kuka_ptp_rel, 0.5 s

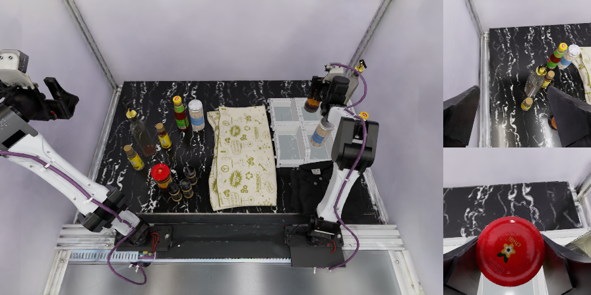R joints -11 120 82 20 -9 -2, 595 -398 139, 95 -3 -31, -3 -100 -1, 66. L joints 55 82 127 -78 57 28, 249 439 475, 95 -9 -30, -9 -100 1, 86. Camera -189 13 951, 51 1 -86, 0 -100 -1

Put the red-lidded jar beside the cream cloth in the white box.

R: PTP_REL {A1 -0.07, A2 0.31, A3 -0.56, A4 0.49, A5 -0.48, A6 -0.27}
R: GRIP(25.3)
